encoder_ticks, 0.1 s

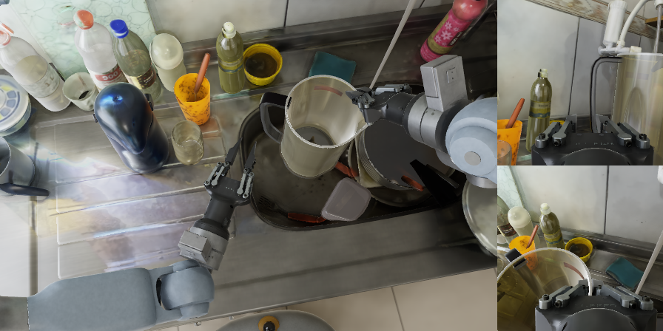R joints -75 -40 56 115 143 -31 18, 538 -189 426, 65 28 -71, 33 -94 -7, 6. L joints 146 40 -84 -131 -72 -31 -54, 502 8 337, 87 -49 -1, -49 -87 10, 29. Camera 195 53 1112, 32 -5 -95, -16 -99 0
1194,1597,2686,3355,3679,1699,2257,6,3706,2503,1093,552,1225,1697,1429,29

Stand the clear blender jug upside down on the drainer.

1198,1596,2682,3355,3681,1699,2256,0,3732,2513,1069,559,1235,1707,1419,28
